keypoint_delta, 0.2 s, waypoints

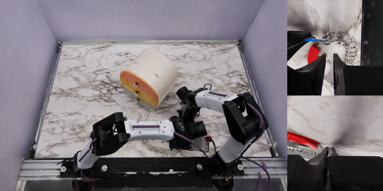R 174 947 320, -25 94 -25, 97 21 -15, 3. L 145 923 269, 26 96 7, -15 11 -98, 16. Camera 965, 0 87 49, 100 0 0

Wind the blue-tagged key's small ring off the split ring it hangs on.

R501493499504499496496497497 L500500500
